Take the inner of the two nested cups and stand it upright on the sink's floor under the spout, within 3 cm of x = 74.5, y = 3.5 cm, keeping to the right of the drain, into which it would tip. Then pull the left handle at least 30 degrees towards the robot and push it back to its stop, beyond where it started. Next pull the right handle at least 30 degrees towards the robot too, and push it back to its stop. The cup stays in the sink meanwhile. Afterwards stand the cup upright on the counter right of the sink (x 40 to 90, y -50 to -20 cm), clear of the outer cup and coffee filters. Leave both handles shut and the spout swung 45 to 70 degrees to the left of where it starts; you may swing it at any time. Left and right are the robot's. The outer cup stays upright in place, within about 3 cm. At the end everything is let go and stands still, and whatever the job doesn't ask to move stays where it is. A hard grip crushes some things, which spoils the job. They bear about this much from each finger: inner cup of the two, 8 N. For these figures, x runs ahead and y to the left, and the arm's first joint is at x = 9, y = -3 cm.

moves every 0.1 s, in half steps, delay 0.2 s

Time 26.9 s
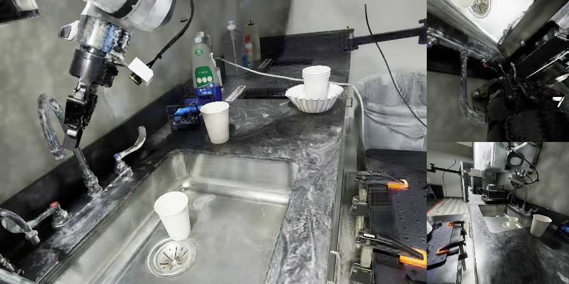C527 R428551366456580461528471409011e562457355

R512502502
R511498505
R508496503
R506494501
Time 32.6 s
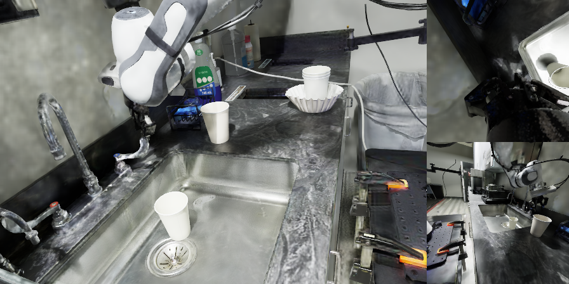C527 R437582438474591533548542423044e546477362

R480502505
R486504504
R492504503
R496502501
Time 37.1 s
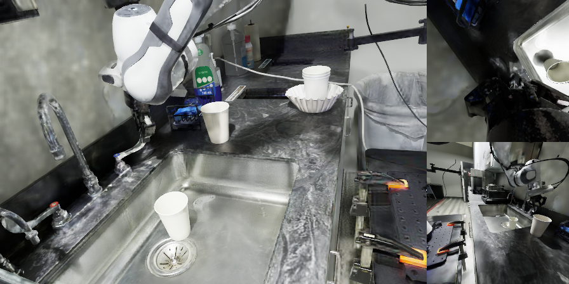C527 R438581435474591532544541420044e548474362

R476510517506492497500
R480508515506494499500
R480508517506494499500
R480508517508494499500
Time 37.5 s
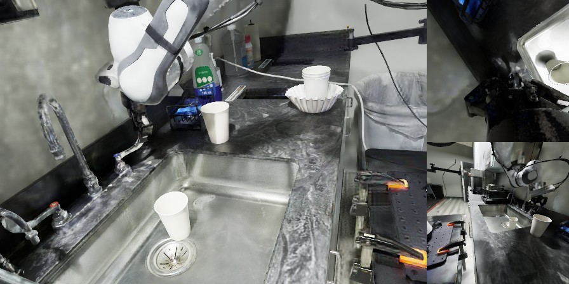C527 R436582436474591532546541421044e546476363

R480508517506494501500
R482508517506496501500
R482508517506496501500
R482508517506496501500
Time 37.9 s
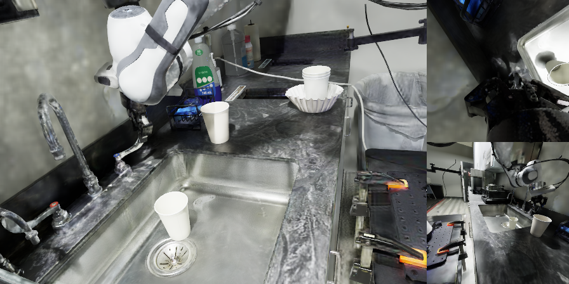C527 R436582436475591532548541422044e546476363

R498508500506496501500
R514510486506496501500
R519498479506496501500
R525486472505498503500
R532446467503502504518
R540412468503508506518
R551402457499510506515
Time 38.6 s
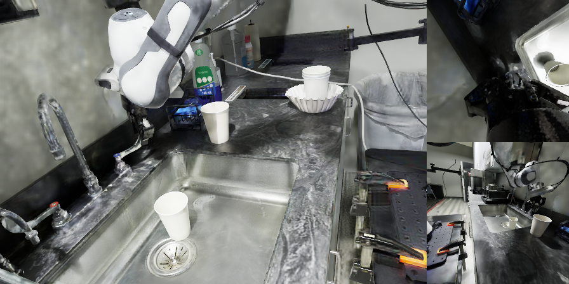C527 R437582434474591532549541423045e547474362

R563408441493512505506
R577456413478508501500
R584498392467504498500
R585538379459500497500
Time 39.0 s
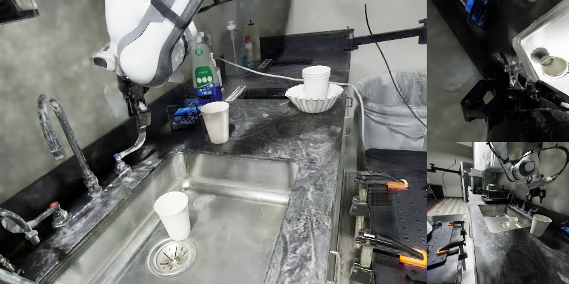C527 R440569428472590532544542421062e553466359

R580562374455496496500
R570584390459494495482
R562596407465494493482
R549612429473496492485
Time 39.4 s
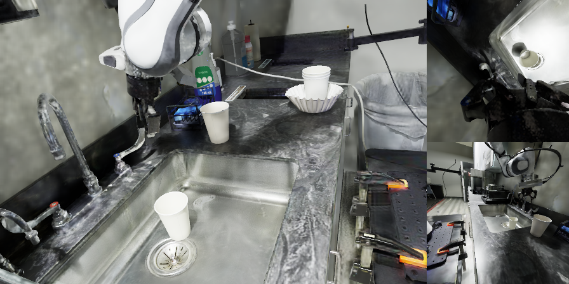C527 R449574411473595514544525413060e560459359

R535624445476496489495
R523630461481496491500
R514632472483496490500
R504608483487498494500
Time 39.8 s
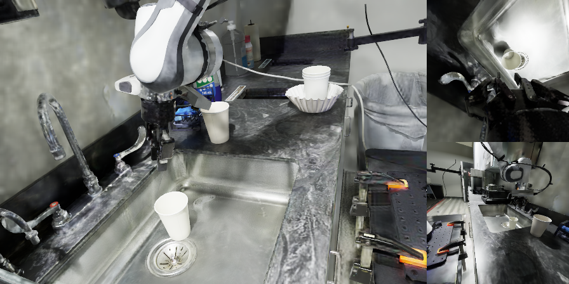C527 R455589399478597498546509411044e559461362

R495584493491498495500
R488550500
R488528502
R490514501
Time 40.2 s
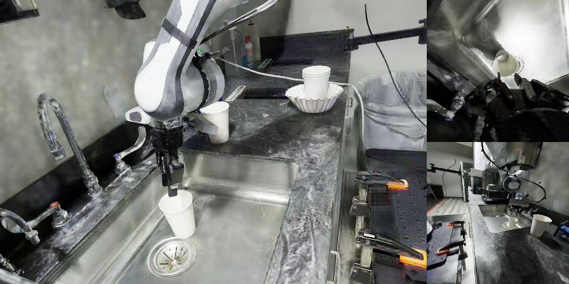C527 R458604395483598491546500411044e553467365

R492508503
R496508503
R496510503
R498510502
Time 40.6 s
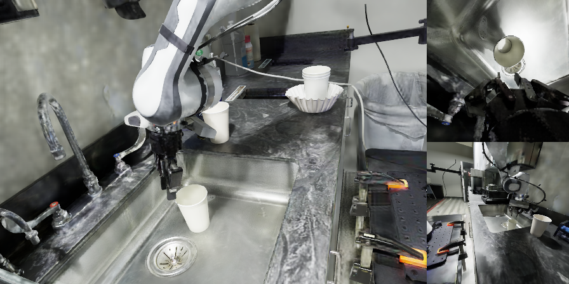C527 R457606395482598491547500412044e552469366

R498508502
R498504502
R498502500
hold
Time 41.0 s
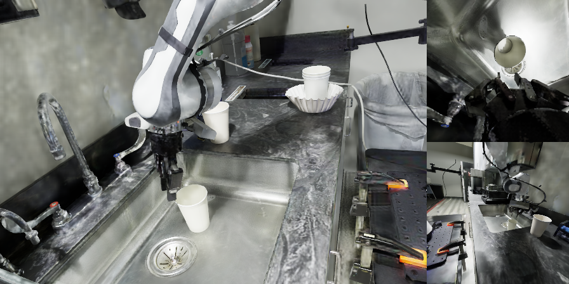C527 R457607396482598490547500412044e551470366

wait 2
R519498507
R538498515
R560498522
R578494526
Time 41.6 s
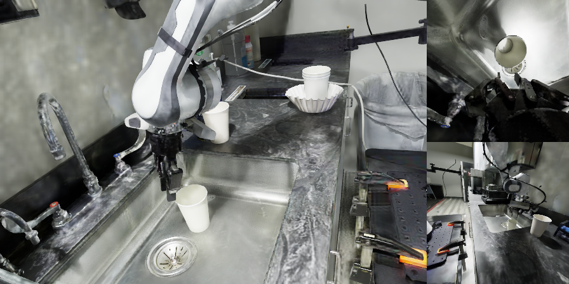C527 R457607396482598490547500412044e551470366

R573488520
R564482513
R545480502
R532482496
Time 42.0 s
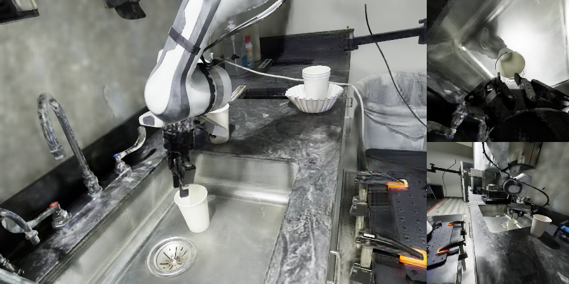C527 R465609401484598489547498412044e553469369

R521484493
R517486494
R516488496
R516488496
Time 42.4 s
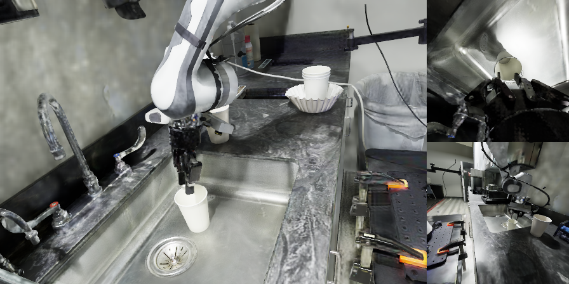C527 R467608401484598489547498412044e555467369

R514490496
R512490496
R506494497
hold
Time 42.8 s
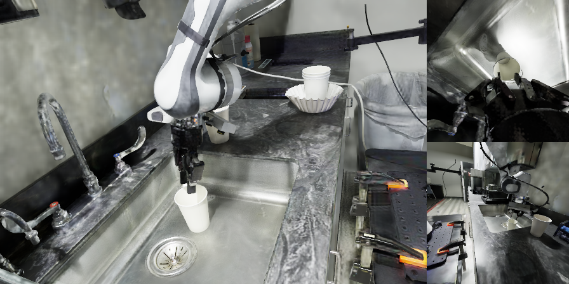C527 R469607401483598490547499412044e556465369

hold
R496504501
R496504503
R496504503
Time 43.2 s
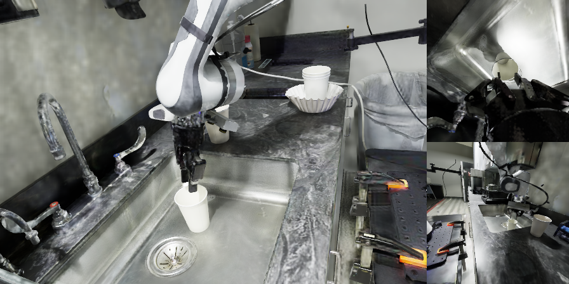C527 R470606400482598490547500412044e557464369

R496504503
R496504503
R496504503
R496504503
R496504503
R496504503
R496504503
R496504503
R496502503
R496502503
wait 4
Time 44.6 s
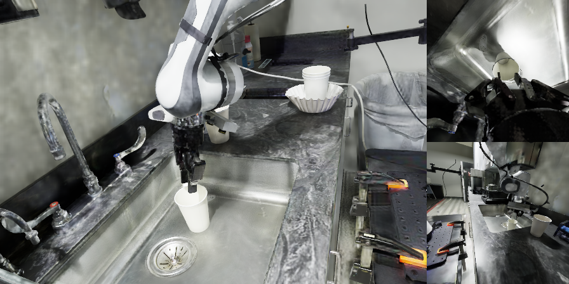C527 R469607401482598490547500412044e557465369

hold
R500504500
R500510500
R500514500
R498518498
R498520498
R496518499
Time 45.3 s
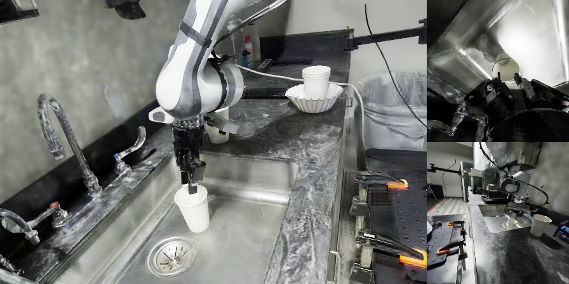C527 R469608401483598490547500412044e556465369

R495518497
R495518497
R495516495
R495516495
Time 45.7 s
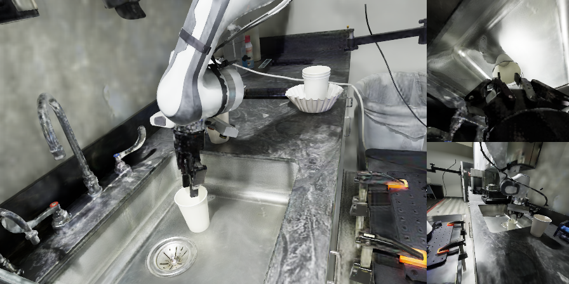C527 R470611401483598491547500412044e555467369

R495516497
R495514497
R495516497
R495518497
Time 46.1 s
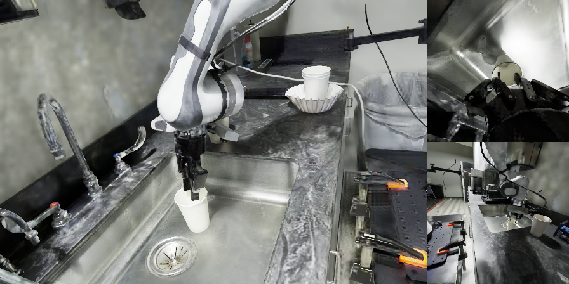C527 R470613401483598491547500412044e554469370

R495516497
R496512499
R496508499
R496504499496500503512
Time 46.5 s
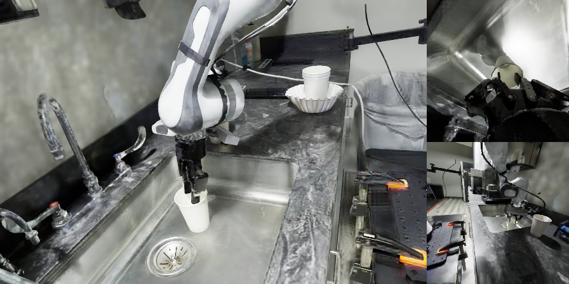C527 R470616401483598491547500412044e553470370

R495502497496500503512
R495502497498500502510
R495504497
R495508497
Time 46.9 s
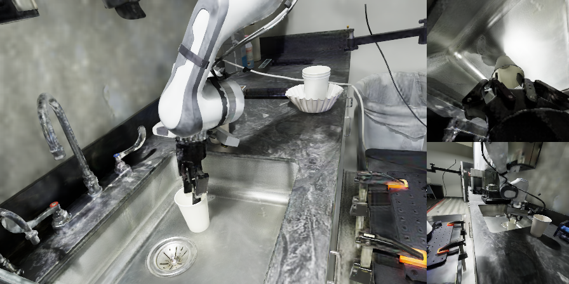C527 R470617401483598491548500412055e552471371

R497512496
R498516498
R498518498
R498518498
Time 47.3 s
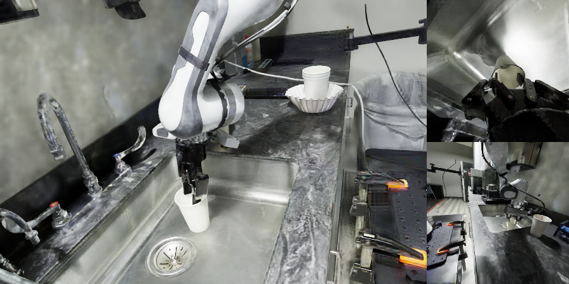C527 R469618401483598491548500412056e552471371

R500520498
R500524500
R502528500
R502532500
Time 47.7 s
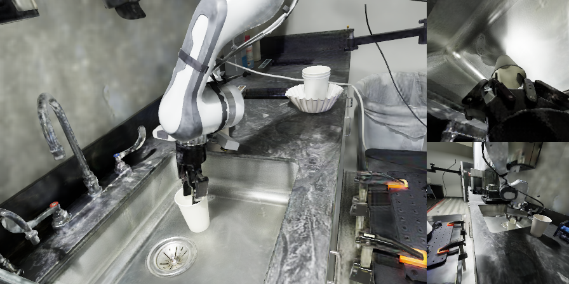C527 R469619401482598491548500412056e551472371

R500500500
hold
hold
hold
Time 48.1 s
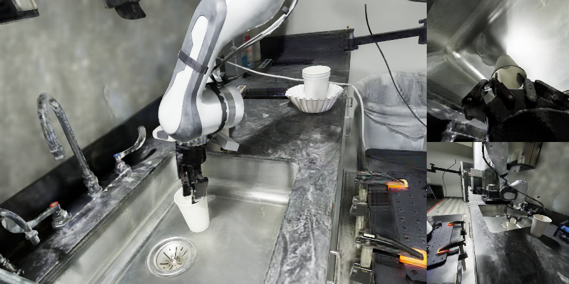C527 R468619401482598491548500412056e552472372

R504472501
R506442503
R513400506
R523364505
R534340501
R544330496
R560334496
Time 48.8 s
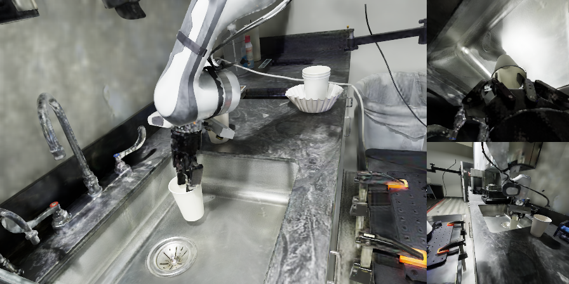C527 R466608404480598491548502412056e556467371

R572342498
R599368513499502494500
R619388526499502494500
R641424539499502494500
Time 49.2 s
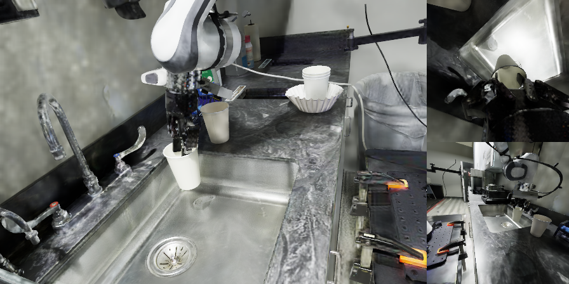C527 R469584407479597491548502413056e568455367

R654448548497502494500
R654470548497500494500
R650480546497498494500
R621484530497498496500
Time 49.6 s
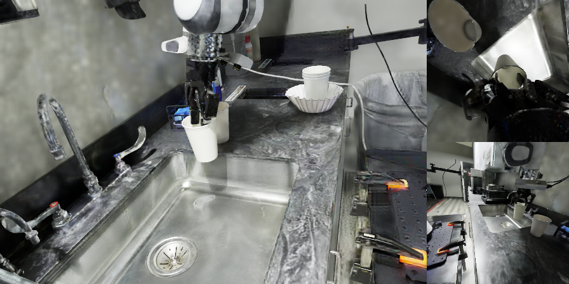C527 R484573416480598492547502411056e581448365

R597486515497496496500
R564488495497496496500
R542490484495496497500
R530494480495496497500
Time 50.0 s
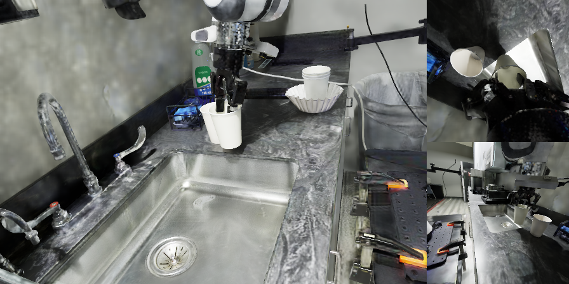C527 R499571424480598492546502411056e588445366

R526494480
R526494482
R524494483
R522494487
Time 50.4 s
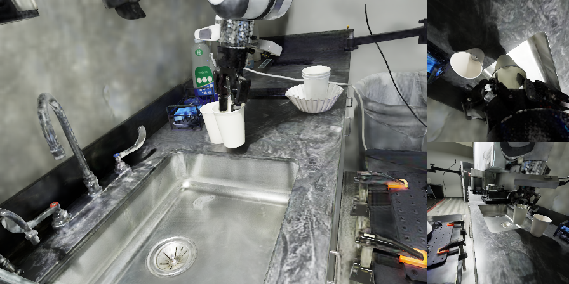C527 R501571424480598491547501412056e590444365

R517494492
R510496497
R504498499
hold
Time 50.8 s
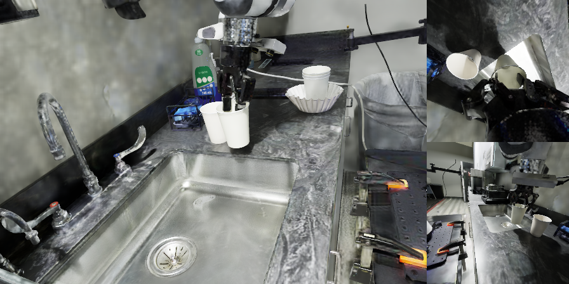C527 R504570422482598490548500412056e592443365

R498504502
R498504502
R496504503
R496502503
R496502503
R496502503
R496502503
R496502503
R496502503
R496502503
R496502503
R496502503
R496502503
R496500503
R496500503
R524498517
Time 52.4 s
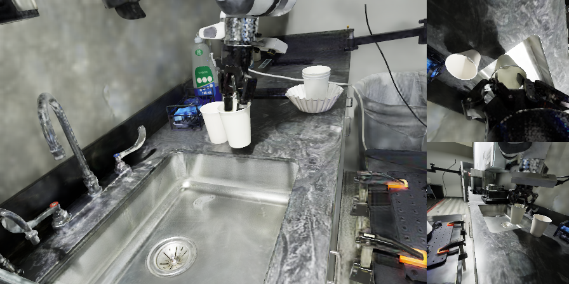C527 R504570422482598489548499412056e593443364

R553498533
R592496554
R622496566
R636492562
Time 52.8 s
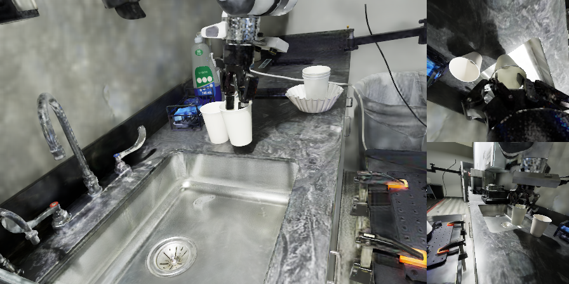C527 R507571426482598490547500412056e593443365

R635488554
R603508530
R574532510
R541550490
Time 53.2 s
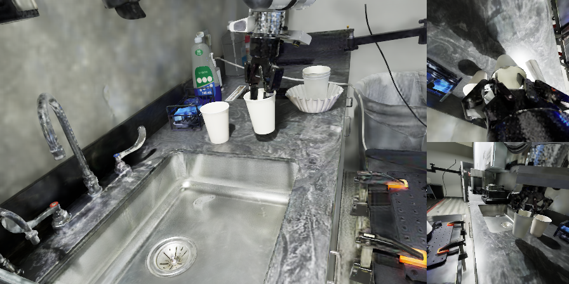C527 R525571439483598491547500412056e597443367

R516560484
R503548490
R499532494
R495516495
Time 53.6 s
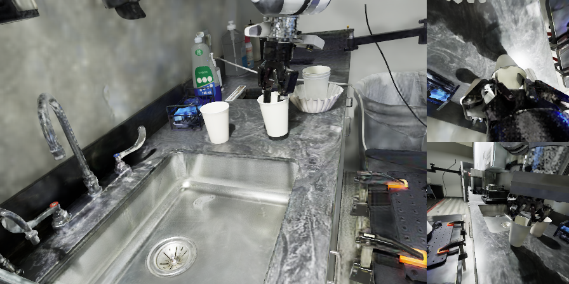C527 R533577440483598489548498412056e597443368

R493504493
R493500493503502506500
R495500493
R499500492502500502481
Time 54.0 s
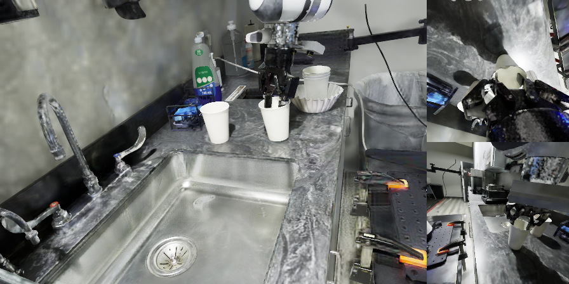C527 R533580440483598489548498412056e595444370

R501500492500500502481
R501498494500500502483
R501496496500500502493
R500494498
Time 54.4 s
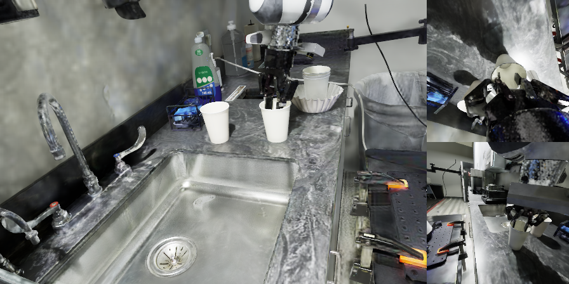C527 R532581440482598490548500412037e595444369

R500500500
R500500500
hold
hold
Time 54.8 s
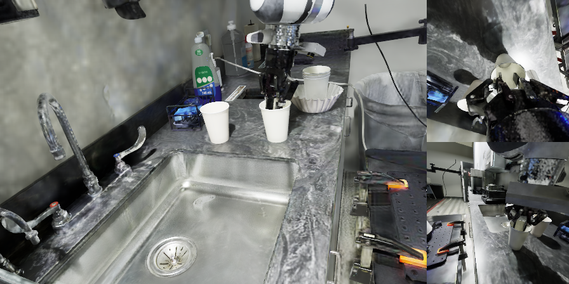C527 R532580439481598490548500412037e596443369

hold
R505472503
R509444507
R521402503
R534372499
R549362487
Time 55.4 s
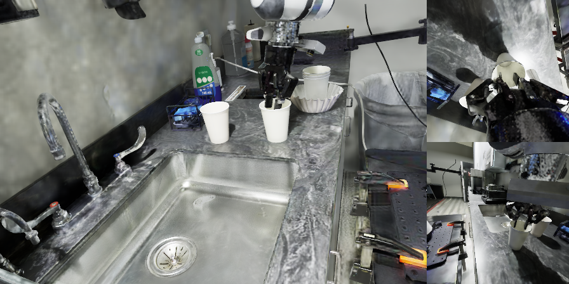C527 R532577440480598491548502412037e599443367

R560364480495504497500
R560392480495504495500
R558420480497504494500
R544458484497504492540
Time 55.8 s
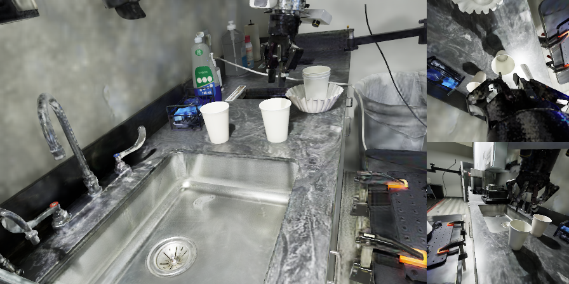C527 R535558439479597491549502413037e612440360

R535484489497504492540
R527500494497504490540
R524504499497504490531
R523504503497504490522
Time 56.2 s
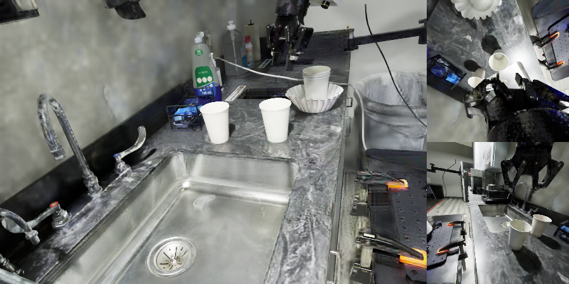C527 R539550436478597491549503413053e620439355

R521502505497504490514
R517500506497502492505
R511498507
R505496505
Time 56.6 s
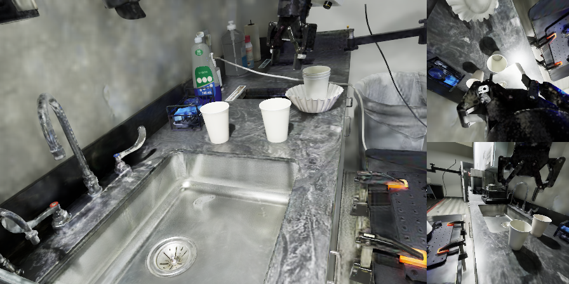C527 R541551436480597490548501412079e620439354

R499496506
R497498505
R497502505
R498504502
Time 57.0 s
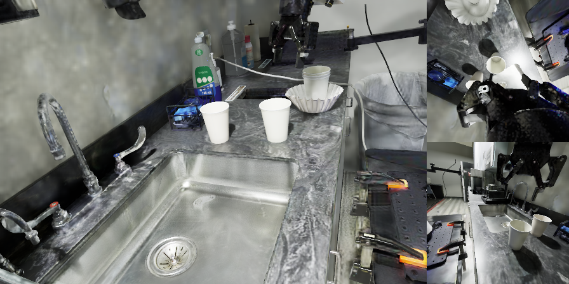C527 R542550436481598490548500412079e620439354

R498504502
R498504500
hold
hold
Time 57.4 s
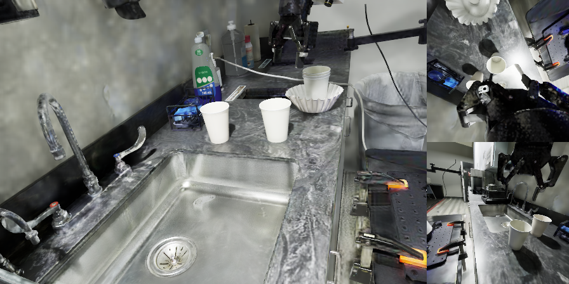C527 R542550436482598490548500412079e620439355

hold
hold
hold
hold
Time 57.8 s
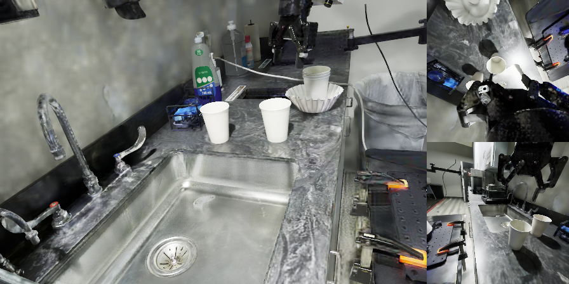C527 R542550437482598489548499412079e619439355

hold
hold
hold
hold
